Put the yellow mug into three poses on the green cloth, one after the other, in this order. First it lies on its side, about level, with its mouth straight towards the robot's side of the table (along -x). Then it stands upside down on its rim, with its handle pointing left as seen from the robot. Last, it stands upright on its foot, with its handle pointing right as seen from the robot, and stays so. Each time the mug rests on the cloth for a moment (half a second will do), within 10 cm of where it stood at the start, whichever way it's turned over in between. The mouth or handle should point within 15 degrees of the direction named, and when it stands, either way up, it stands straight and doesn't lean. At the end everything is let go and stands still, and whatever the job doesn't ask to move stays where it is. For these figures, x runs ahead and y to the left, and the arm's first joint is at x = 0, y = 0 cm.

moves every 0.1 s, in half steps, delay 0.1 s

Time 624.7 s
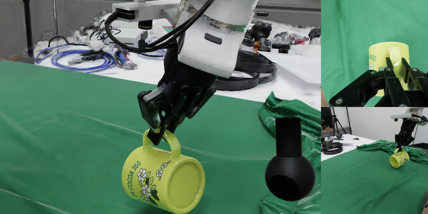C524 R499585410464589528574509566018e446442354

R515510514516504526490
R510510519510502519490
R503508521507500514490
R501502523505500512490
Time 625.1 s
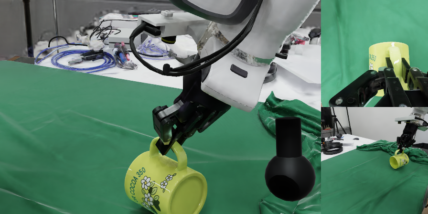C524 R501588409458584533575511566018e452445358

R497498522504500509490
R500494518504500509490
R498494516503500507490
R499496514503500507490
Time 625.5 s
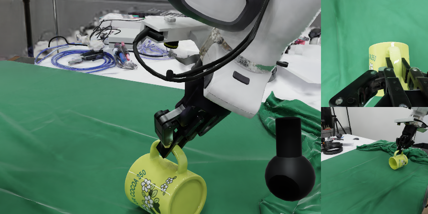C524 R501589410457584534574512566018e453446360

R499494514503500507528
R499494514503500507528
R499494514503500507528
R497494514503500507519
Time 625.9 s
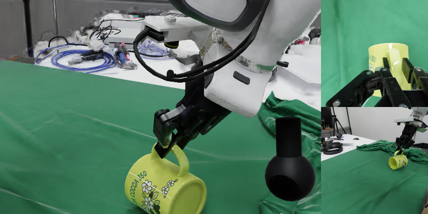C524 R501589410457584534574512566036e453446360

R498498508491498496510
R501502504477496484500
R500504498465496473500
R499502498457494465500
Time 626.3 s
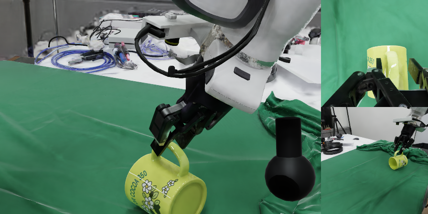C524 R502589411458585531574513566046e452446360

R496496499456494461500
R493492494456494459500
R493490486458494459500
R496490483461494458500
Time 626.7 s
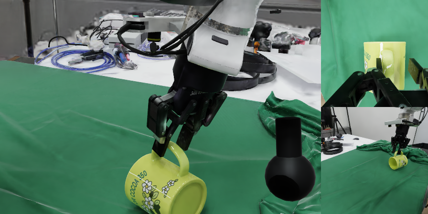C524 R502591413474596506573515567046e446446363

R496490483461494458500
R497490485463494458500
R496490489463494458500
R500490492463492458500
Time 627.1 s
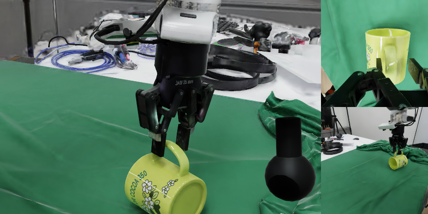C524 R502591411490599487573516566046e441445365

R502494492463492458500
R502498490461492458500
R506498491458492459500
R512496495459492457500e454530555
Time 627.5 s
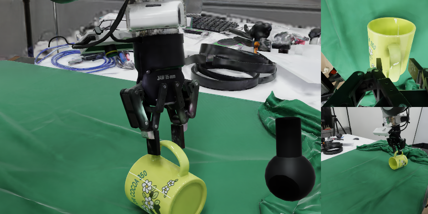C524 R501591409511594467574515566046e434447370

R515492499469494468500e468524542
R516492504481496477500
R516490504491498488500
R514488503496498491500
